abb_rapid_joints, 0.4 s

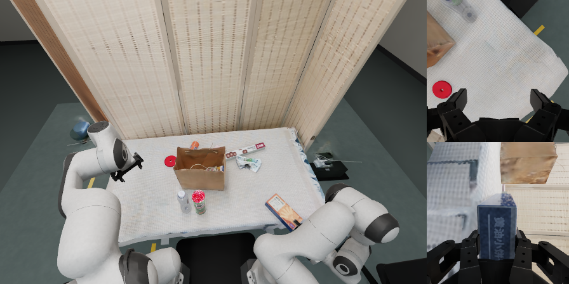R joints -51 50 -30 -136 72 74 37, 226 -461 34, 81 58 -9, 7 5 100, 39. L joints 19 -26 0 -135 0 108 108, 391 382 373, 0 0 -100, -71 70 0, 85. Camera -55 0 1165, 62 -1 -79, -3 -100 -1
T_ROB_R: MoveAbsJ [-51.0,49.8,-29.5,-135.7,71.7,74.4,36.9], vmax, fine, tool0;
T_ROB_R: g_MoveTo 38.6;
T_ROB_L: MoveAbsJ [18.7,-26.1,-0.2,-134.7,0.1,108.5,108.2], vmax, fine, tool0;
T_ROB_L: g_MoveTo 85.0;

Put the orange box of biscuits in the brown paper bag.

T_ROB_R: MoveAbsJ [-50.1,45.7,-31.1,-138.2,70.3,74.4,38.4], vmax, fine, tool0;
T_ROB_R: g_MoveTo 0.4;
T_ROB_L: g_MoveTo 84.8;
